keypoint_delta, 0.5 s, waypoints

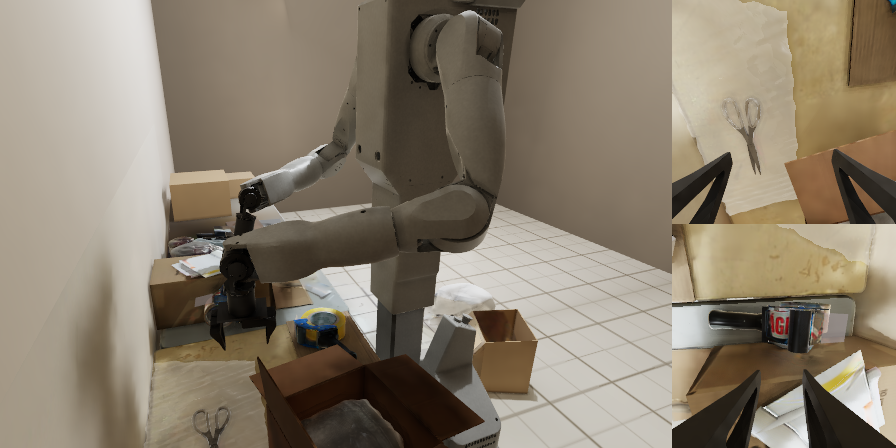R -302 545 1133, -18 96 -23, -93 -24 -28, 39. L -200 553 755, -1 100 10, 98 -1 20, 90. Base. Camera 745, 0 34 94, 100 0 0

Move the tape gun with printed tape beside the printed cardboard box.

R450508460539497504528512500 L500500500496500499505500501 B500500500
